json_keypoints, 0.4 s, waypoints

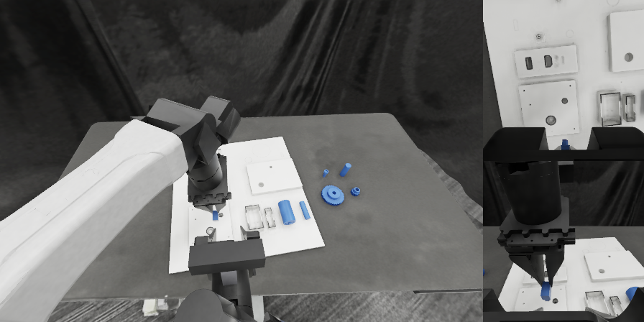R 296 16 122, 98 5 -22, 4 -100 -3, 50. L 349 45 124, 21 -2 -98, 0 -100 2, 9. Camera 157 -11 544, 61 -2 -79, -6 -100 -2
{"right": {"points": [179.1, 10.2, 147.7, 294.7, 50.6, 122.8, 297.6, -19.2, 120.9]}, "left": {"points": [323.6, 47.0, 241.0, 349.1, 30.5, 124.0, 349.1, 59.4, 123.5]}}

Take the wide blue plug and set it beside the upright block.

{"right": {"points": [207.4, -104.8, 129.7, 315.0, -61.2, 83.2, 320.5, -131.7, 83.6]}, "left": {"points": [341.5, 94.3, 226.2, 361.5, 83.3, 108.0, 361.5, 103.3, 107.8]}}
